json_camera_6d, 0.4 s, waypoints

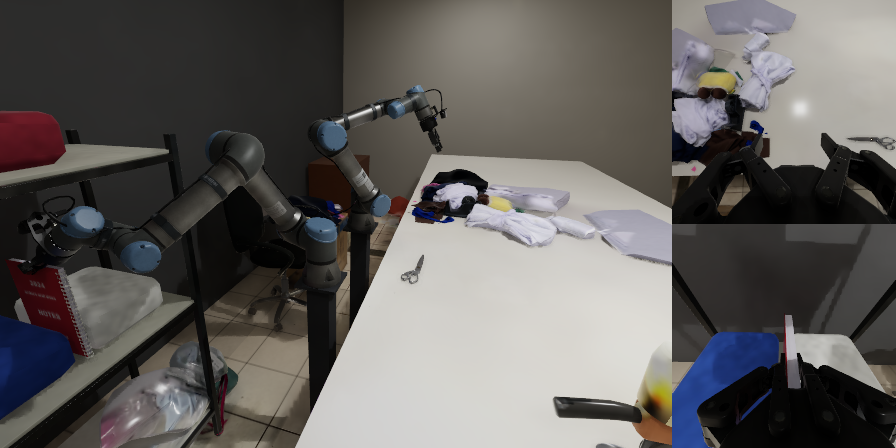R -835 123 956, -78 42 46, 31 -38 87, 17. L 507 -357 1665, 45 88 17, -34 34 -88, 88. Camera 665, 0 -94 -35
{"right": {"position": [-0.835, 0.123, 0.956], "rotation": [-0.544, -0.822, -0.170, 0.307, -0.383, 0.871], "gripper": 0.017}, "left": {"position": [0.507, -0.357, 1.665], "rotation": [0.825, -0.344, -0.449, -0.336, 0.340, -0.878], "gripper": 0.088}}

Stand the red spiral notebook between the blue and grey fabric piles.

{"right": {"position": [-0.838, 0.124, 0.957], "rotation": [-0.542, -0.824, -0.168, 0.307, -0.380, 0.872], "gripper": 0.000}, "left": {"position": [0.507, -0.357, 1.665], "rotation": [0.825, -0.344, -0.449, -0.336, 0.340, -0.878], "gripper": 0.088}}
